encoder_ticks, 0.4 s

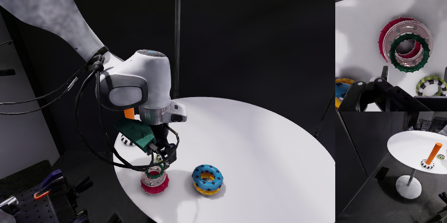R joints -5 8 -14 -141 7 150 -24, 452 -161 79, 0 2 -100, 0 100 2, 81. Camera 190 -492 494, 60 64 -48, 72 -69 -2
1990,2143,1886,438,2127,3755,1777,81

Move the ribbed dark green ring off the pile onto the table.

1984,2109,1871,392,2099,3768,1774,80
